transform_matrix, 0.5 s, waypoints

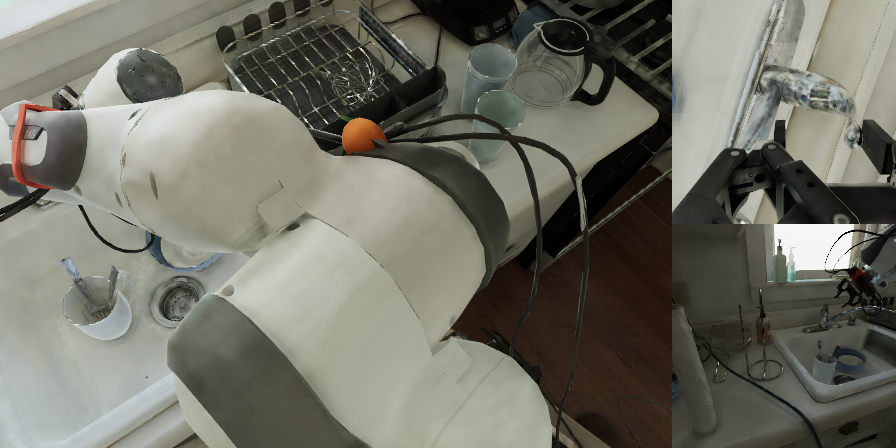R 718 -99 175, 67 10 -73, 72 13 68, 55. Camera 106 34 816, 28 -36 -89, -78 -63 0
matrix: -0.164 0.723 0.671 0.718 0.986 0.128 0.103 -0.099 -0.011 0.678 -0.735 0.175; gripper: 0.055

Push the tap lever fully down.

matrix: -0.166 0.734 0.659 0.642 0.986 0.123 0.112 -0.103 0.002 0.668 -0.744 0.261; gripper: 0.084
